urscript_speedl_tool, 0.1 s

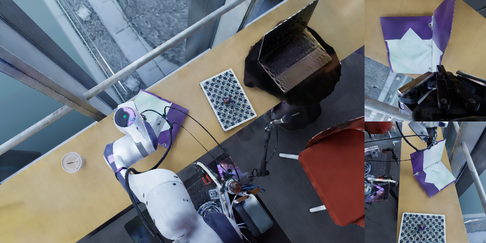R -172 1175 138, -2 100 -3, -43 -4 -90, 2. Camera 1430, 1 99 15, 100 -1 0

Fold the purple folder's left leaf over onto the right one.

speedl(in_tool([-0.004, -0.039, 0.002, -0.16, -0.02, 0.00]), a=5)
rq_move(254)
